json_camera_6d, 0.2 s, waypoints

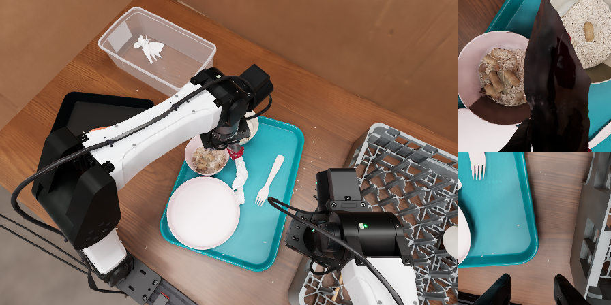R 143 175 588, -12 29 95, 88 48 -4, 28. L -17 -34 694, -5 20 98, 95 -30 10, 5. Camera 773, -1 -37 -93
{"right": {"position": [0.143, 0.175, 0.588], "rotation": [0.467, -0.827, 0.314, 0.876, 0.482, -0.035], "gripper": 0.028}, "left": {"position": [-0.017, -0.034, 0.694], "rotation": [-0.319, -0.932, 0.173, 0.947, -0.304, 0.105], "gripper": 0.005}}

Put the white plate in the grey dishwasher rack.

{"right": {"position": [0.104, 0.162, 0.590], "rotation": [0.481, -0.820, 0.310, 0.858, 0.513, 0.026], "gripper": 0.028}, "left": {"position": [-0.026, -0.080, 0.682], "rotation": [-0.377, -0.918, 0.123, 0.926, -0.378, 0.019], "gripper": 0.000}}
